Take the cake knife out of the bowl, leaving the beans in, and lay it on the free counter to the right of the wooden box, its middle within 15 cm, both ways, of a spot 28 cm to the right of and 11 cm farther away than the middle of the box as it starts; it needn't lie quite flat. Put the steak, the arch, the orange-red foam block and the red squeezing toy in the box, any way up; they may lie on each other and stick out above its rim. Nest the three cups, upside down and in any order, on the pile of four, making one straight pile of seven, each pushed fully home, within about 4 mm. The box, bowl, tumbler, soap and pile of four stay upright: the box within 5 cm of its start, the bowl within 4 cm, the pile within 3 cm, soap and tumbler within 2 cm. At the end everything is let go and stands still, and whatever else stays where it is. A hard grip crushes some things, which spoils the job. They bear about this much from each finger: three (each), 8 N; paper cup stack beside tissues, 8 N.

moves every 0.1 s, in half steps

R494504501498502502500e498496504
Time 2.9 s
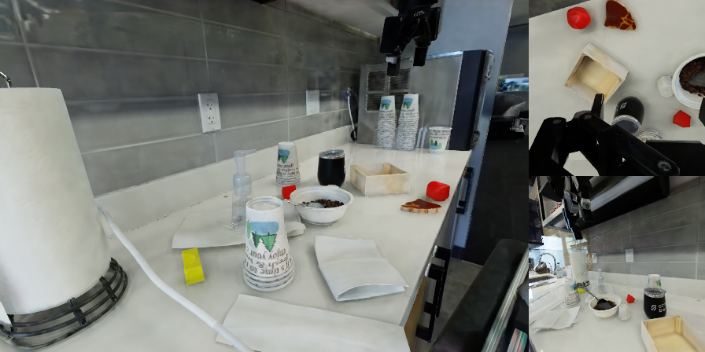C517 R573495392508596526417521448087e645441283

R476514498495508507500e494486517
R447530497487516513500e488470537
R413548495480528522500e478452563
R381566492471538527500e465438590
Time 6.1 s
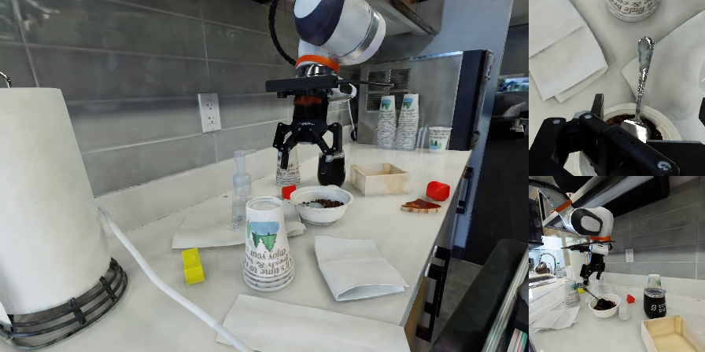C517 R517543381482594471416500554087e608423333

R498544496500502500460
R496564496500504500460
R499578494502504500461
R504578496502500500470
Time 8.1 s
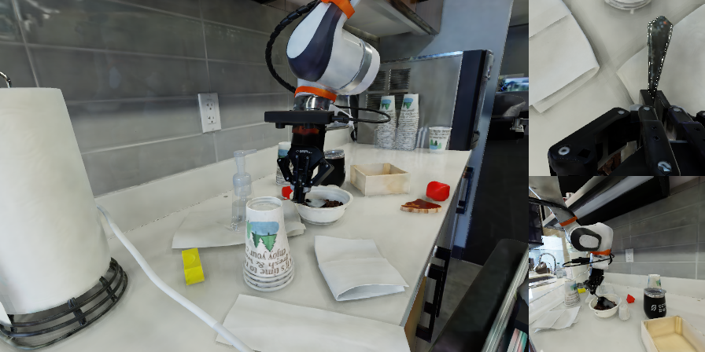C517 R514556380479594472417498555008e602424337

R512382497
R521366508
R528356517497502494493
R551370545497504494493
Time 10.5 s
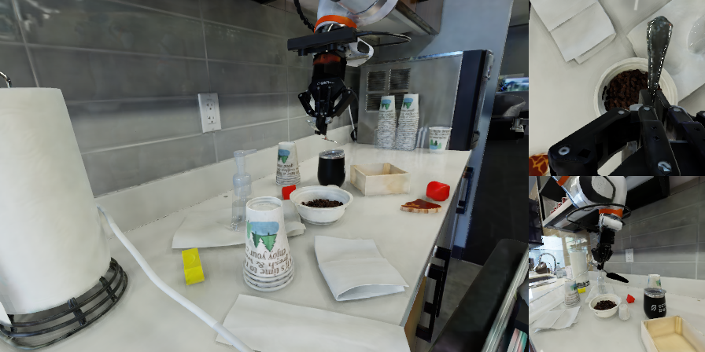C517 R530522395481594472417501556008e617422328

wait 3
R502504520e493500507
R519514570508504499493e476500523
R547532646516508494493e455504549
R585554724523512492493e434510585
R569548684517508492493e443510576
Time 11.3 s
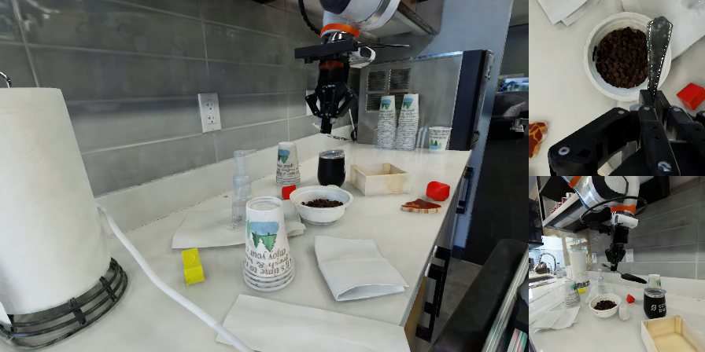C517 R538525415483597480421499562008e613423333

R601566717519508490493e441520607
R642584749523506486493e447532634
R615566697519502490493e463528608
R663582716517504486493e477542633
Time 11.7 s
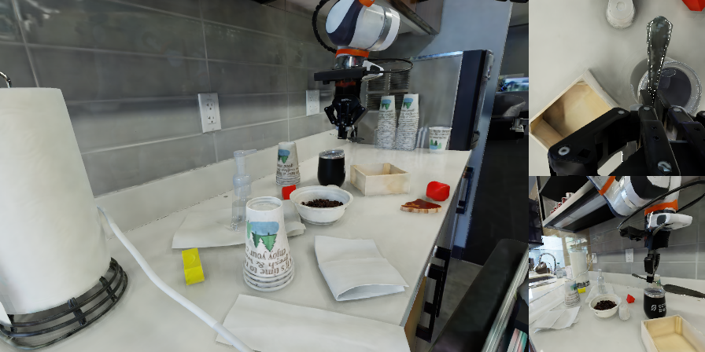C517 R559536446489599490425499567008e607426349

R702596723516504484493e499556647
R654572669513502489493e506546614
R678586663513500491493e522558620
R682586644511498491493e536562613
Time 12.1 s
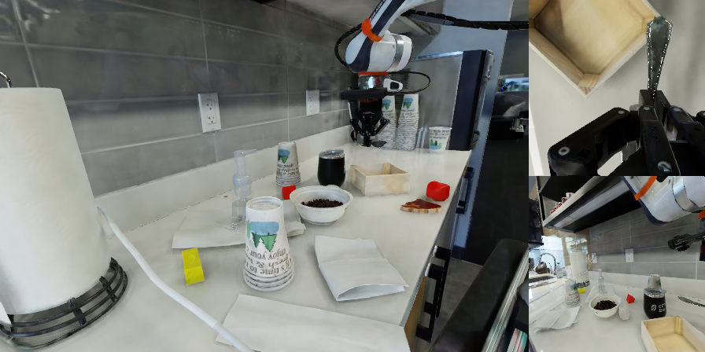C517 R589548472497600496429500570008e608433366

R680582628511498489493e545562602
R643566598509498493493e540552578
R577540562508496497493e525534548
R518516534506492499493
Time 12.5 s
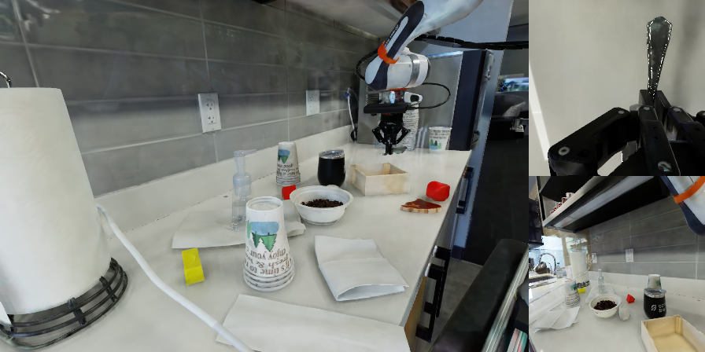C517 R613559485502600499431502572008e614440377

R486498520504492502493
R479490512504492502493
R487492507504492502493
R494494505504494502493
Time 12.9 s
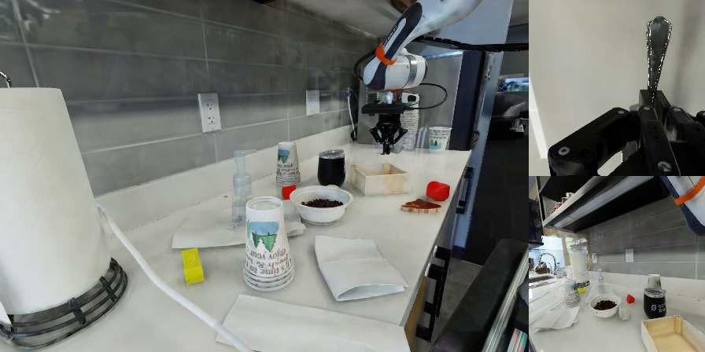C517 R611558486502600500430501571008e614441378

R498496502502494502493
hold
hold
hold
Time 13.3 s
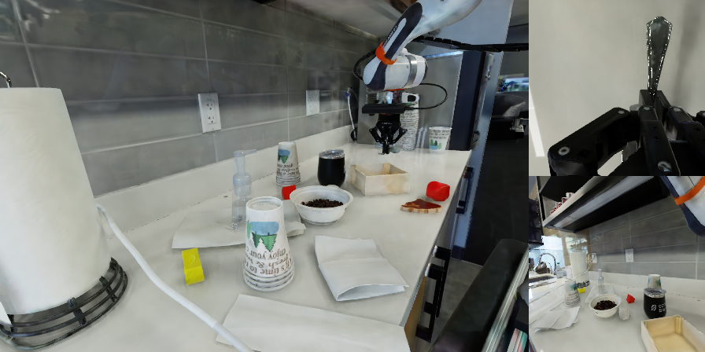C517 R611558487501600501428501569008e614441378

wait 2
R498498496
R498498496
R498520496
R500544496
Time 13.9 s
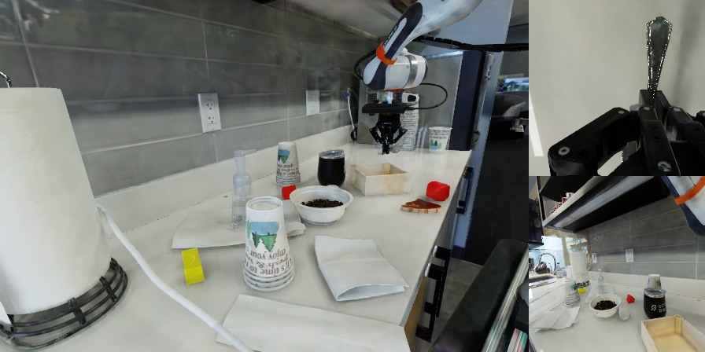C517 R611558487501600501428500569008e614441379

R500564496
R500582498
R500580500
R498570502
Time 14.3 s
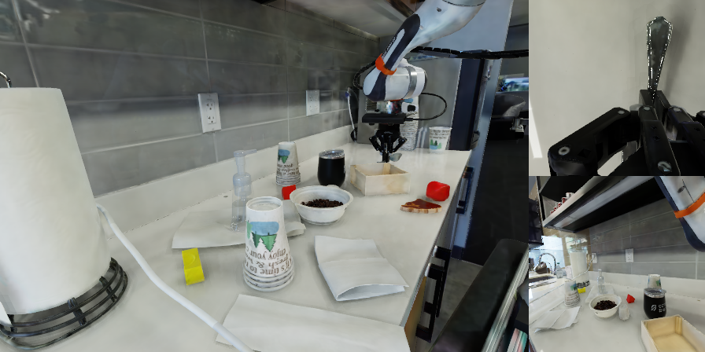C517 R611567486501600501428500569008e614443381

R498554502
R498542502
R500528502
R500518502
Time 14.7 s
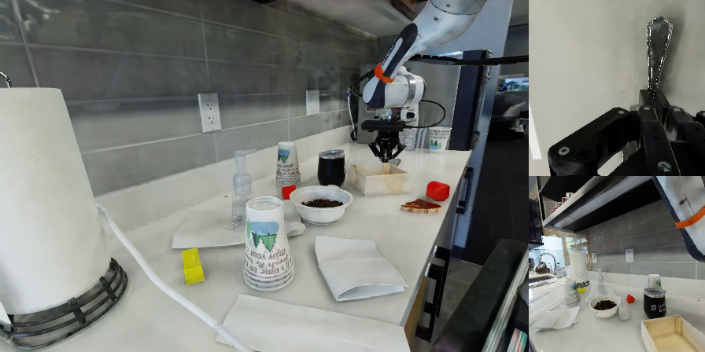C517 R611572486501600501428500569008e614445384

R500514502500502500523
R500514502500502500523
R500514502500502500522
R500514500500502500512
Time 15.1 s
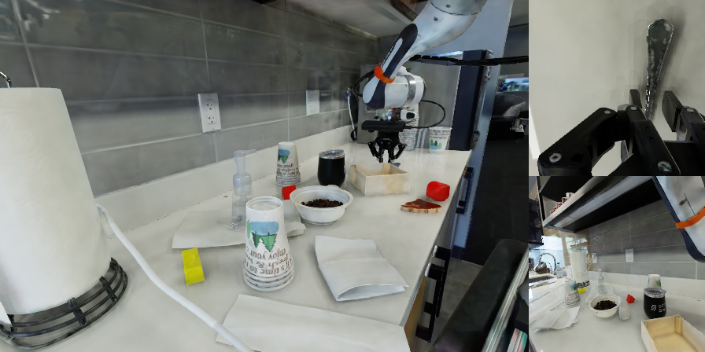C517 R611572487501600501428500569029e614445384

R500514500
R500514500
R500474500500502500540
R500430500500502500540
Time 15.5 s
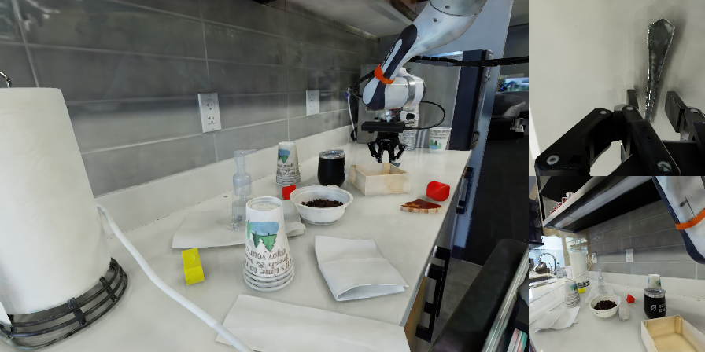C517 R611572487501600502428500569037e614445384

R500428500500502500540
R500438496498502500540
R501460490496502498537
R501480488494502499528
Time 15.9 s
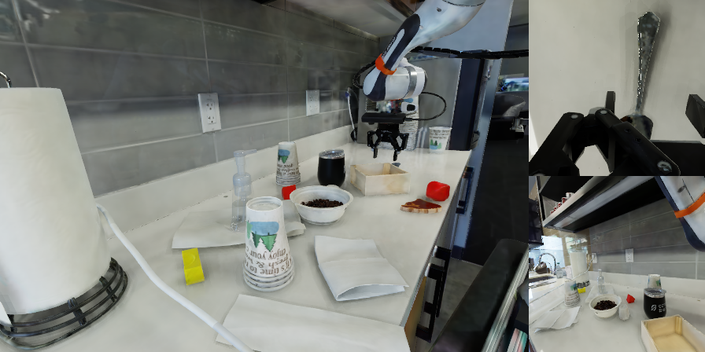C517 R611565488501600504428498569073e614443381

R501490488494502499519
R501490488494502499510
R499490492
R500488496
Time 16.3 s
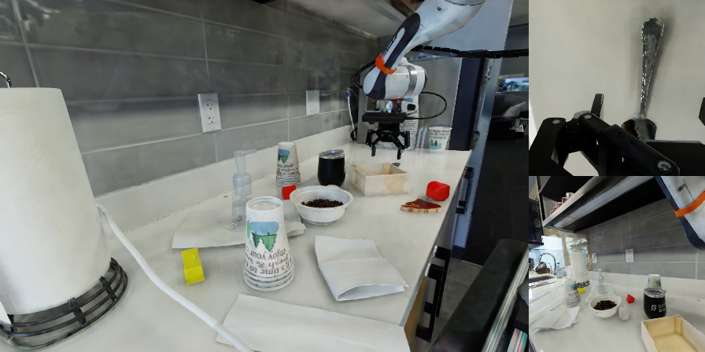C517 R611565487501600501428500569088e614443381

R500490500
R500494500
hold
hold
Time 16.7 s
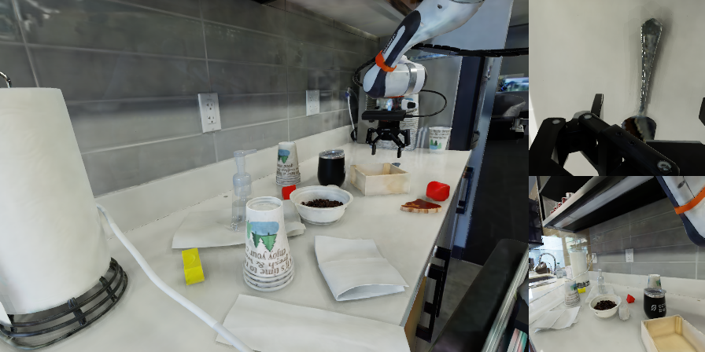C517 R611564487501600501428500570088e614442380

hold
hold
R502504502
R502504502
R502504502
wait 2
R500500496e500498496
R490494481500504500500e498488484
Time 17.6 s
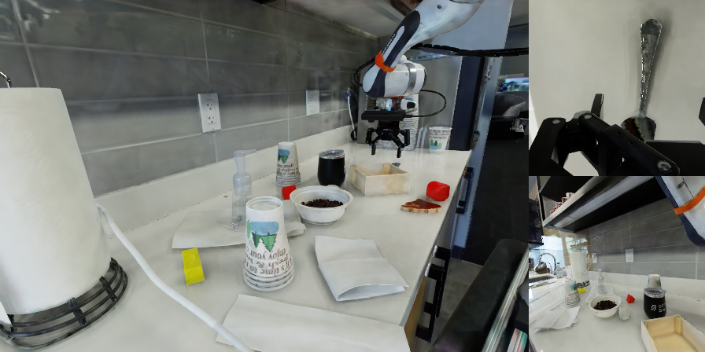C517 R610564486501600501428500570088e613442380

R480482460500508500500e494472464
R467468429500514500500e492454439
R457454394500520502500e493434408
R452444362502524502500e494420378
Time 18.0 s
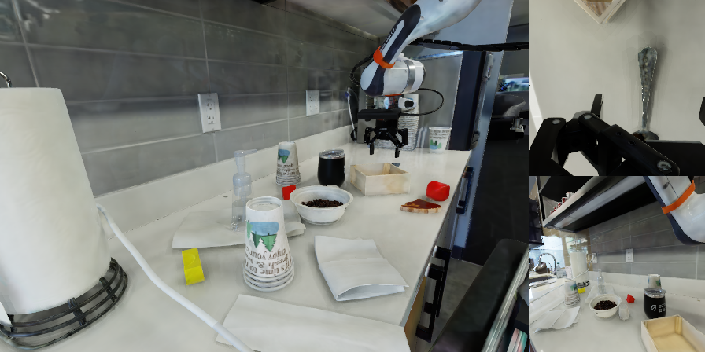C517 R605561479501600499434501575088e612438374

R451440334502528502500e497414352
R451444312504532502500e503416331
R455454296506534501500e509422314
R464466287506536503500e518434303
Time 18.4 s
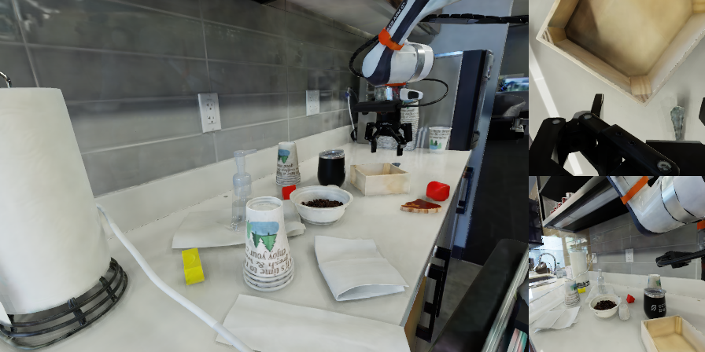C517 R597554455502600497447503585088e612428356

R474480282508536503500e526450298
R484494285508536503500e534466300
R489506294508534503500e538480305
R495514310508532503500e541494317
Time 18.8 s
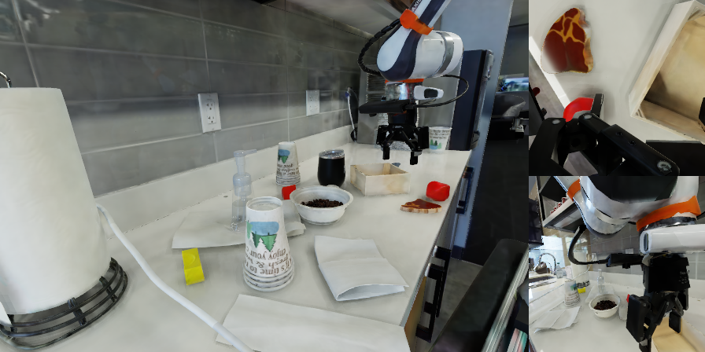C517 R594554426502600496463505593088e615423332

R499518331510530503500e543506333
R502520359511526505500e541514353
R503518391511520505500e536516380
R505512427511514505500e527516409
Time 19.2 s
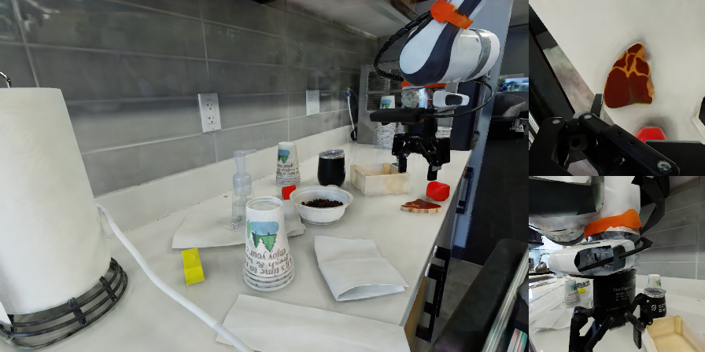C517 R594558405502600496474505596088e619423315

R502504462511508505500e518512440
R499500486509506505500
R498498496508504503500
R496500502506502503500
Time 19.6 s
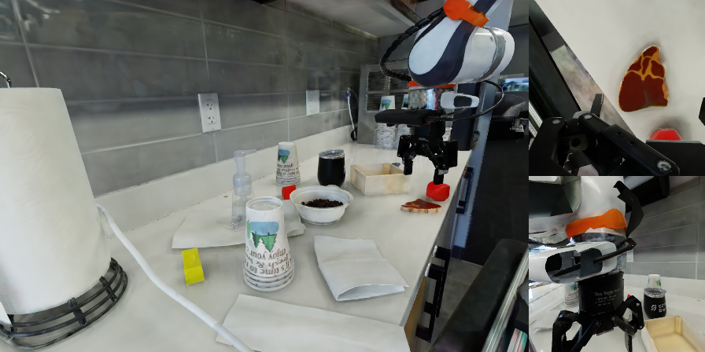C517 R595558401502600497476503597088e621424310

R496500502506502503500
R496500502506502503500
hold
hold
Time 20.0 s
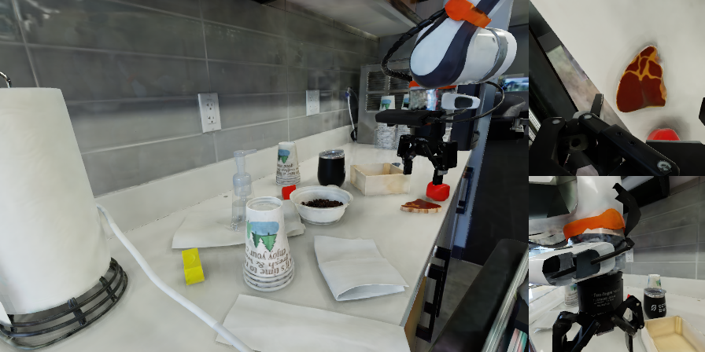C517 R594558402501600499477501597088e621424309

hold
hold
hold
hold
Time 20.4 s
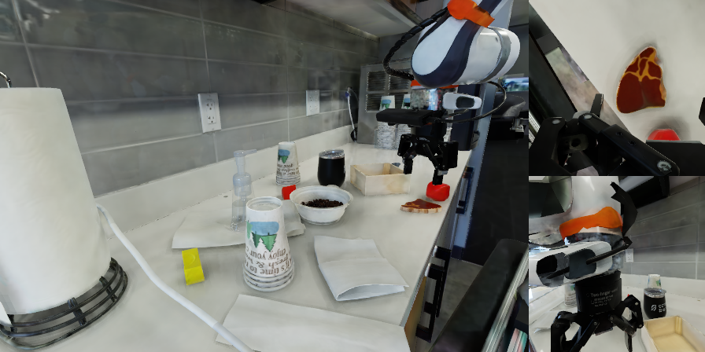C517 R594558401500600500477500597088e622425308

hold
hold
R500524502
R500546502500496500500
R502566502
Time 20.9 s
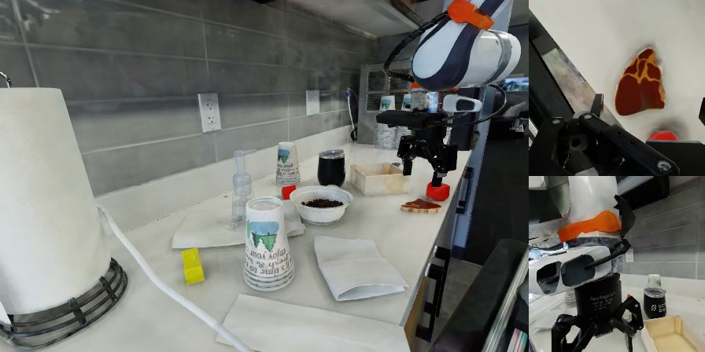C517 R594560402499600502478498597088e621424310

R502578502496496498500
R502578504494496499500
R502576504494496499500
R501564506496496498500
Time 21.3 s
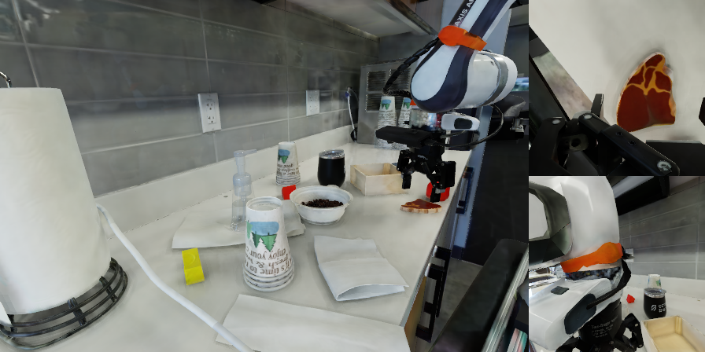C517 R594570401500600502478498597088e618423321

R501554506496496498500
R500538504496496498500
R501524506
R501514508498496500460
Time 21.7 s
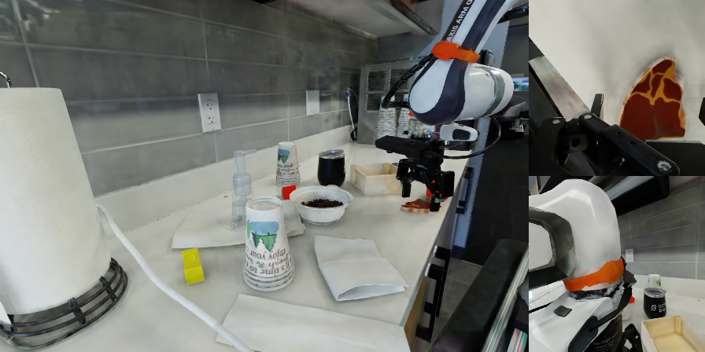C517 R594575401500600501478499597087e616422328

R499510508498496500460
R501508508498496500460
R501508508498496500460
R501506508498496500460
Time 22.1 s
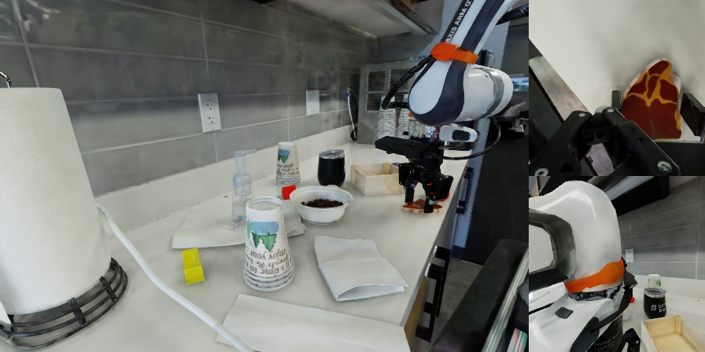C517 R594575401500600501477499597059e615422329

R501506506498496500460
R502490504498498500460
R502474500498500498460
R500444502
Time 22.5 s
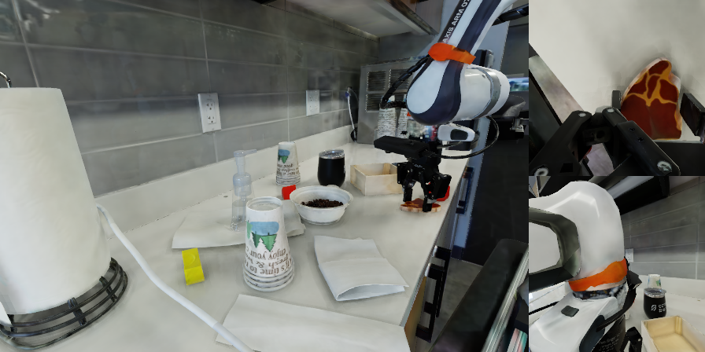C517 R594575402500600501475499597059e615422329

R500412502
R481390532
R462380558
R446382580
